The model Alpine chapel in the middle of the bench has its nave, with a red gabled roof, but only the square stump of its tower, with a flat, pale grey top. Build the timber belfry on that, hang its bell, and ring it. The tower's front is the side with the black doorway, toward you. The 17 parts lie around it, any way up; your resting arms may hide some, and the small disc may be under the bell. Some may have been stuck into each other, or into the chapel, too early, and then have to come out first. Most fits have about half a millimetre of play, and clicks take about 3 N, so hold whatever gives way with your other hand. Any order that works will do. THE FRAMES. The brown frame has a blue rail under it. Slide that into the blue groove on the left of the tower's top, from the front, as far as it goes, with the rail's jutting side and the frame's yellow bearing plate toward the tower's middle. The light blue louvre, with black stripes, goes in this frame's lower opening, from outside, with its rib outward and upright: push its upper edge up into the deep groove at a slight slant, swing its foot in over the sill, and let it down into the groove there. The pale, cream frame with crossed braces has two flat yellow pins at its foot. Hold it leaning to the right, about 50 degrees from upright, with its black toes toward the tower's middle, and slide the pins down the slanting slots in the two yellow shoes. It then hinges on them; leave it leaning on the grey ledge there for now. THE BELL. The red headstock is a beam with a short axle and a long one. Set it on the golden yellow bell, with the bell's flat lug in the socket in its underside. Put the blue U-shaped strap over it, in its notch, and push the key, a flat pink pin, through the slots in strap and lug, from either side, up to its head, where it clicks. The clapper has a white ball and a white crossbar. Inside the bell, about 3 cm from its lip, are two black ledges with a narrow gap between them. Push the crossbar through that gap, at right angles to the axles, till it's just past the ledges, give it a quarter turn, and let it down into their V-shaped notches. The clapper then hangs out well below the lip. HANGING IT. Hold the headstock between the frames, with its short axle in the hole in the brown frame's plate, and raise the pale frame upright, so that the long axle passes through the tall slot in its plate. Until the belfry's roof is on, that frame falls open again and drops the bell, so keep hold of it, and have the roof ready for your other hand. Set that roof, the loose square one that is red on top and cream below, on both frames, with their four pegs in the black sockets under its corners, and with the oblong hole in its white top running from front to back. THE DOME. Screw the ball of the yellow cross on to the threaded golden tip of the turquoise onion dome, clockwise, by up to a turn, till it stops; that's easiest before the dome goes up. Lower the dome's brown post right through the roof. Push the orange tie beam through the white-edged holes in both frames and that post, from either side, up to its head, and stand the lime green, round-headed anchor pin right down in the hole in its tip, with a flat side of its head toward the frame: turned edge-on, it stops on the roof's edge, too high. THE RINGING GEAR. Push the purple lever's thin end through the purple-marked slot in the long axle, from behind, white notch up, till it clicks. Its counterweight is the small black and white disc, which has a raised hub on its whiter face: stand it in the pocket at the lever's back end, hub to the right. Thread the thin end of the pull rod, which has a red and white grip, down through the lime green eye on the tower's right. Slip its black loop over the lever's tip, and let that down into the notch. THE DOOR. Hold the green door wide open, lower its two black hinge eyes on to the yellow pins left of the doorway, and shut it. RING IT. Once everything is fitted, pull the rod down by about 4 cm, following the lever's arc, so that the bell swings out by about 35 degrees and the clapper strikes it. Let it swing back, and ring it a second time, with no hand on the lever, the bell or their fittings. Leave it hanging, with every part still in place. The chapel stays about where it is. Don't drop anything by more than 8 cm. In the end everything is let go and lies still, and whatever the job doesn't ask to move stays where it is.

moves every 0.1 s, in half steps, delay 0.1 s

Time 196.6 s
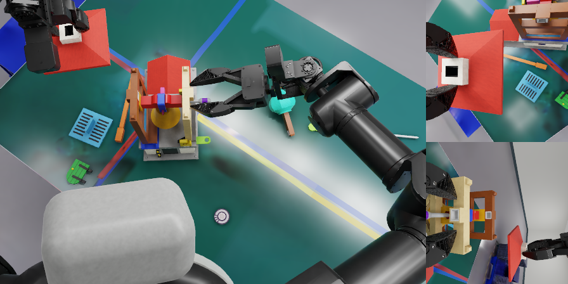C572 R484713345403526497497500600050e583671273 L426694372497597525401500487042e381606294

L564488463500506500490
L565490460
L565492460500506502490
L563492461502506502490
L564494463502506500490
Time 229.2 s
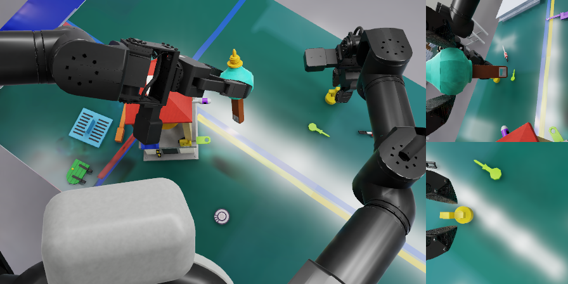C572 R583764368501600501496499600019e569671287 L512690342571567521437548561069e390616304

R500500500500500500474
R502500498500500500491
R502502498500500500491
R500502498498500500491
hold
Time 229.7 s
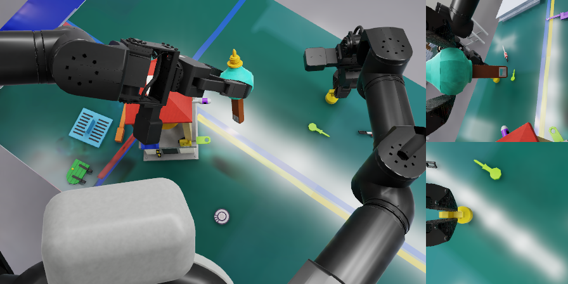C572 R583764368501600501496499600010e569670287 L512690342571567521437548561069e390616304

hold
hold
hold
R498470500502494502491 L486492513510506510490
R494440499503486504491 L474484524521512522490
R490436502506474507491 L471472537527512525490
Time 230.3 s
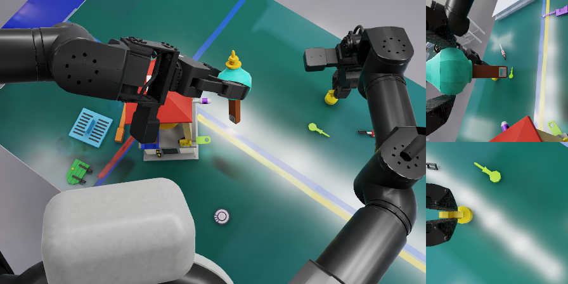C572 R582757367499600501488499599010e572668286 L509689344565572523436536568069e392612302

R478452504508466509491 L473472536529514525490
R478464500509464506491 L471476537527514525490
R478462500509464506491 L472474534527512525490
R478462500509464506491 L472472534527512525490
R478462502511464506491 L470474535527514525490
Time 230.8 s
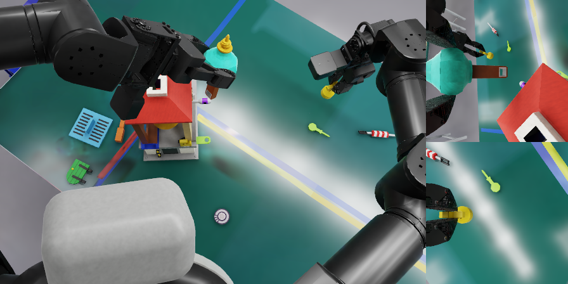C572 R575748366491599506457490590010e577664282 L501683352552579534441504581069e397603297

R478464500511464506491 L470476535527514525490
R476464501511466506491 L468478535527514525490
R476464503513466505491 L470482535527514525490
R478462500513466505491 L468486535527512525490
R478462500513466505491 L466494533526512527490
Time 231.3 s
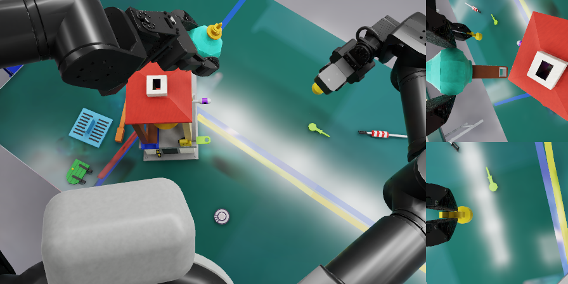C572 R568741365483598511433480571010e579661282 L494679360540579546453475584069e401597294

R480464502515466505491 L466500531526514527490e506500501
R478464502515466503491 L467508531526514525490e501506506
R476464501515466503491 L471512528523514524490
R474462503517466503491 L469514529526514525490
R474462503517466503491 L467516529526514527490
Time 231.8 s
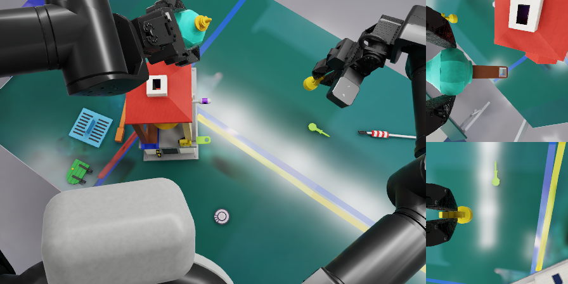C572 R561733364475595517413470540010e580657282 L485681369528574562474443578069e403597293

R472462502517466503491 L467516529526514525490
R472462502517466503491 L465514529526514525490e498512511
R469460500519466502491 L465516529526514527490e497516515
R472460502519466502491e516472487 L469518527524514526490
R471460500521466502491e517472484 L482512514513508514490
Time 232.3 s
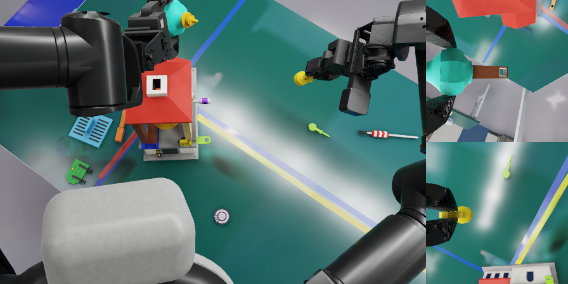C572 R554724363467591523407464507010e581653280 L477683377521563574498424565069e404598295

R475462497520466498491 L490510502503502505490
R473464495520466500491
R467462498520466500491 Le490514512
R473466497520468498491 Le488518513
R477472496516474499491e516476478 L504500499
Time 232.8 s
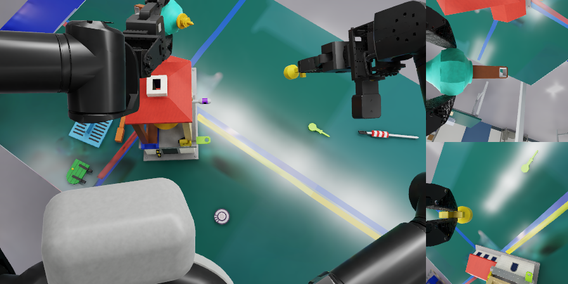C572 R548717362461588527409467476010e585649276 L476685377520563575499424565069e404599296

R481476498514480499491e514474481 L502496502
R495488497508488498491
R496490499506490499491
R492488500506490499491 Le490516512
R490486500508490500491 Le488518513
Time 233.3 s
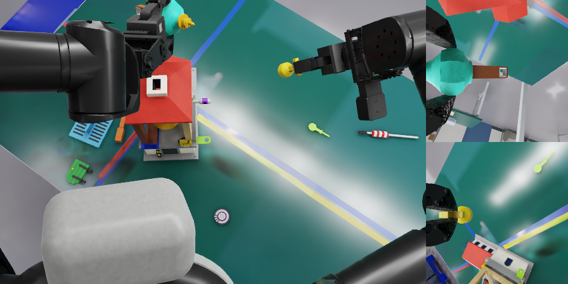C572 R544713362457586529413470461010e588646273 L476684377520563575500424565069e403600297

R492488502508492500491
R494490499506492499491
R492488500506492499491e505484493
R494488501506492499491e504484491
R500494500
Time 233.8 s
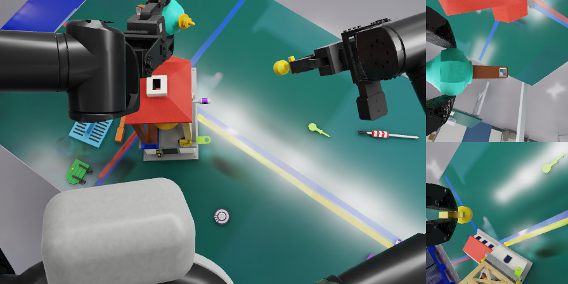C572 R543711361456584530416472454010e589645271 L476684377520563575499424565069e402602298

Le493510507
Le495510505
R500496502
R500496502
hold
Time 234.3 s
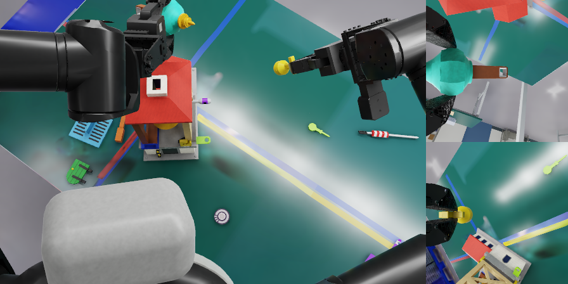C572 R543711362456585530416473454010e589644270 L476684377520563575499424565069e401603298

hold
hold
R487486498510488500491
R477474496520474498491
R472468491524468497491
R472470491524470497491
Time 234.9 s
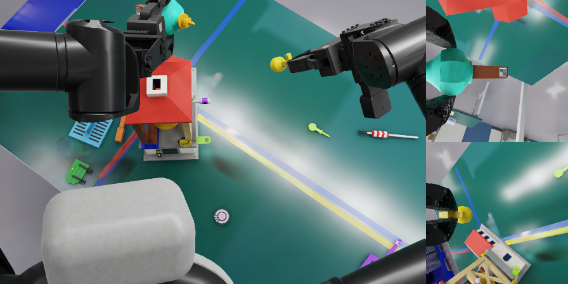C572 R538706362451580534425481436010e591644266 L476684377520563575499424565069e401603298

R472472491524470495491
R472472491524470495491
R470470492524472495491
R474472491525472495491
R472470491525472495491
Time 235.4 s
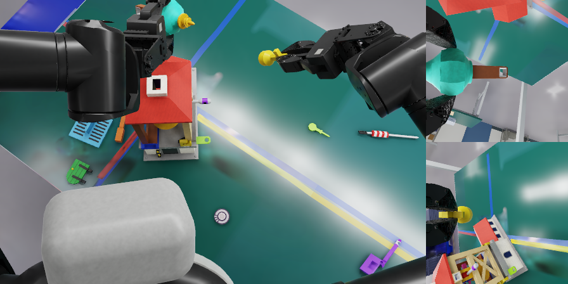C572 R532698361445575538442499418010e594644260 L476684377520563575499424565069e401603298

R474474491525472495491
R470472492527472494491
R471474489525474493491
R471476489525474493491
R472474491527476494491
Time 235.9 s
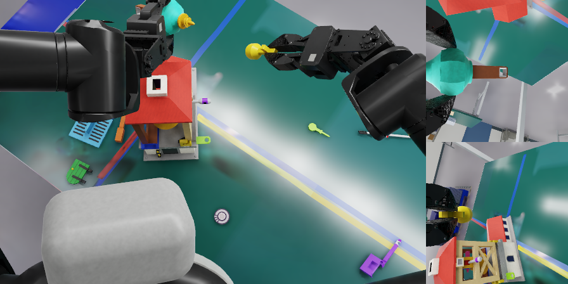C572 R524690359440568541465524410010e597644255 L476684377520563575499424565069e401603298

R474476491527476494491
R474476491527476493491
R474476493527476493491
R472474493529478492491
R474476493529478492491
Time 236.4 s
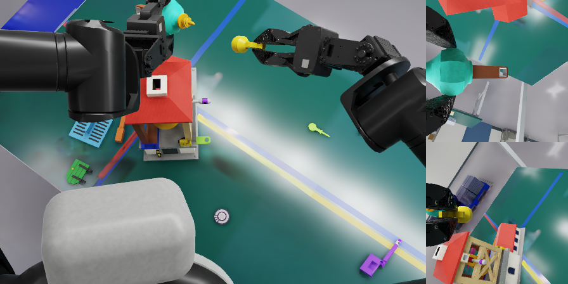C572 R517682358434561545486549414010e598645251 L476684377520563575499424565069e401603298

R472474493529478492491
R474476495529480492491
R472474493531480492491
R472474493531480492491
R473474495531482492491
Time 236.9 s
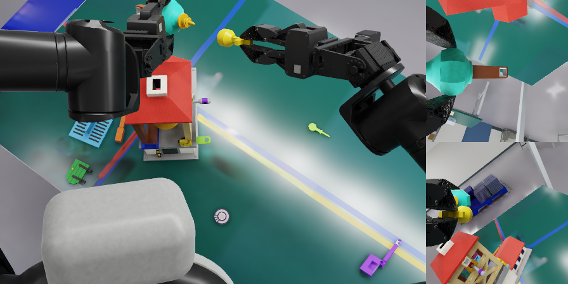C572 R510674357430553548507572431010e598646250 L476684377520563575499424565069e401603298

R473472497531482492491
R471472496531482492491
R474480501524488495491
R480492504514492497491
R484498503510494498491
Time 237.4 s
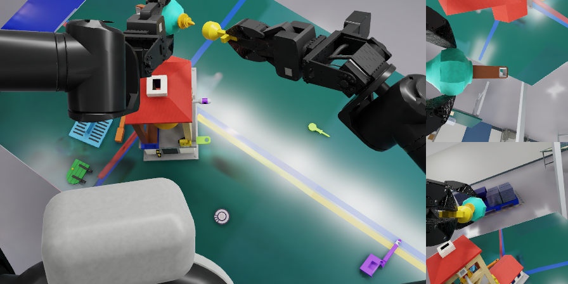C572 R503669356426546550520585451010e598646251 L476684377520563575499424565069e401603298

R489498506510496498491
R489498504508498498491
R489498504506496499491
R486498503506496499491
R491498504506498499491
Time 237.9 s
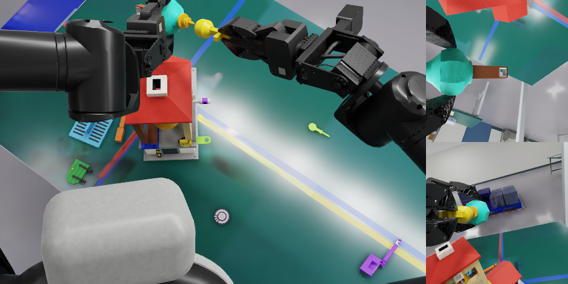C572 R500668357425544550523588458010e597646253 L476684377520563575499424565069e401603298

R496500503
R496502499
hold
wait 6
R498500502496498503491
R497500505493496506491
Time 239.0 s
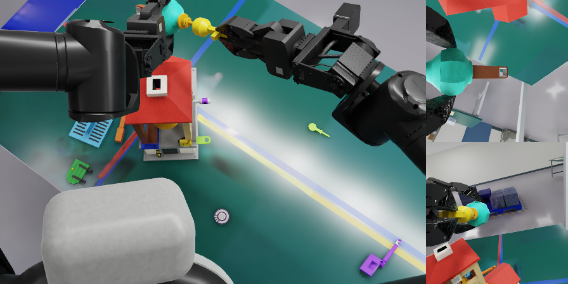C572 R499667357425543550523588459010e597646254 L476684377520563575499424565069e401603298

R498502509495498505491
R496504509
R491504506
R491504508
R491504508
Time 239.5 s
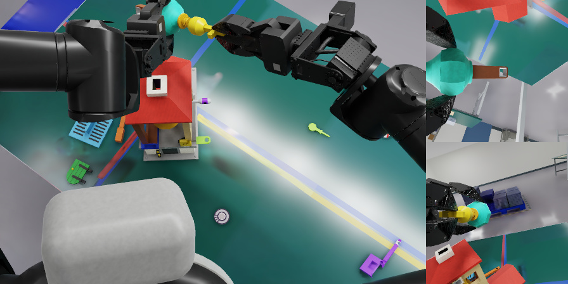C572 R498668359423542548521588457010e596646256 L476684377520563575499424565069e401603298

R493506507
R493506507
R493506507
R495502505
hold
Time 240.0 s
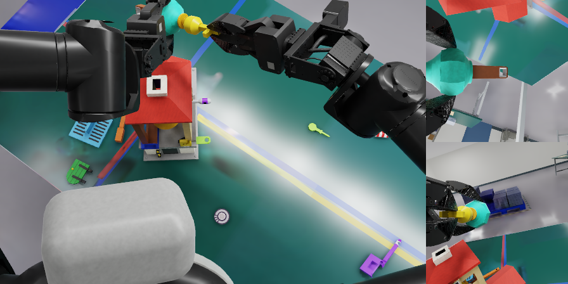C572 R496670360423542548521588457010e595647258 L476684377520563575499424565069e401603298

hold
hold
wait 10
R498500502
R496502503
R495504503
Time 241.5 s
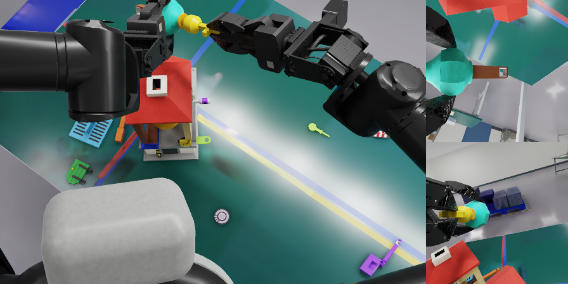C572 R495670361423542548521588457010e595647259 L476684377520563575499424565069e401603298

R497504505
R497504505
R497504505
R500500500 L500500500
R500500500
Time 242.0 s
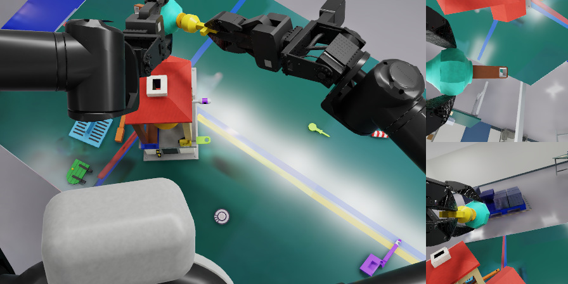C572 R495670361423542548521588457010e595647259 L476684377520563575499424565069e401603298

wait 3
R502500500
R506500499500502498491
R506500499
hold
hold
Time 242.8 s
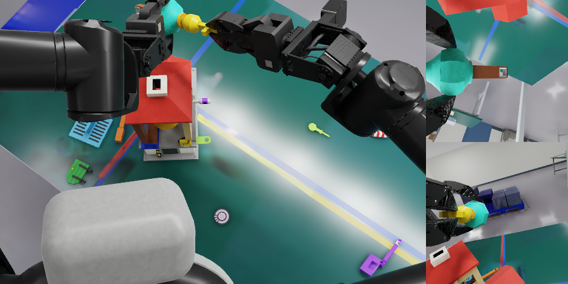C572 R495670361424543549521587456010e595647259 L476684377520563575499424565069e400603298

hold
R500500498
R498500498500502500491
hold
hold
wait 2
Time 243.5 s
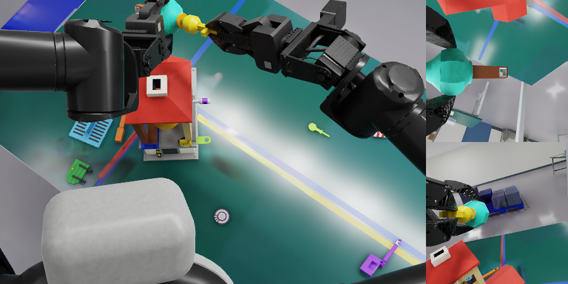C572 R495670361424543549521587456010e595646259 L476684377520563575499424565069e401603298

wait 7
R500500502 L502500498
L504500497
R498500502 L504500497
R496502503
R493504506
R491506506
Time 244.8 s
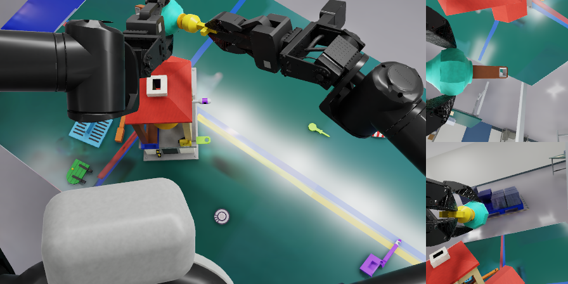C572 R495670361424543549521587456010e595646259 L476684377520563575499424565069e401603299

R491506506 L504500499e498512509
R495504503 L504502497e498512509
R496502503 L507502496
R500500500 L500500500
hold
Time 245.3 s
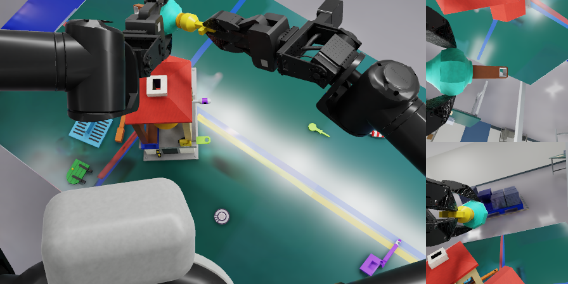C572 R494670362424543549521587456010e595647260 L475684377519563575499424565069e400604299

hold
hold
hold
R500502500469518520491
R500502500439536541491
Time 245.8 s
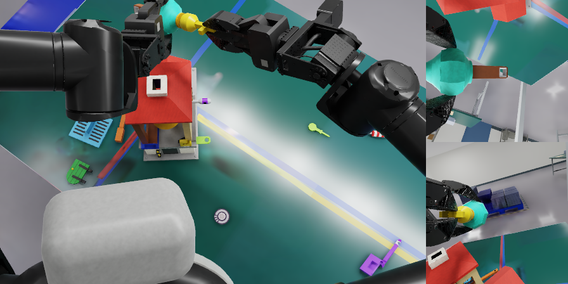C572 R494670362424543550507581442010e595646260 L475684378520563575499423564069e400604299

R498502498428542547491
R498500498428542547491
R498500500430540547491
R498498500430540547491
R498498502428542549491
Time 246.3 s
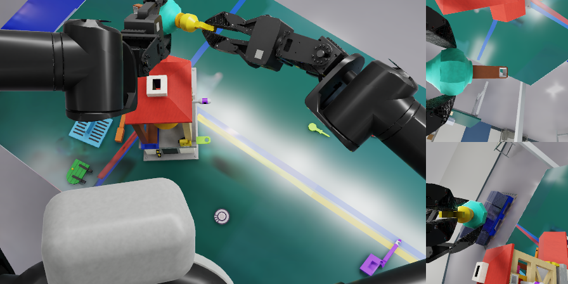C572 R494671362424542550458526413010e594645261 L475685377520563575499424565069e399604299

R498496502428542547491
R499496504430542547491
R499496504430542549491
R499500504428542549491
R499500504428540549491
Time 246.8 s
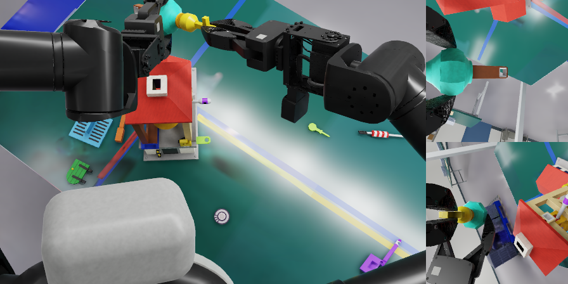C572 R493670361425543551433450445010e593646263 L475684377520563575499424565069e399604299

R499500506428542549491
R499502504428542549491
R499502504428542549491e504524489
R499502504426542550491e505522487
R500504502428542549491
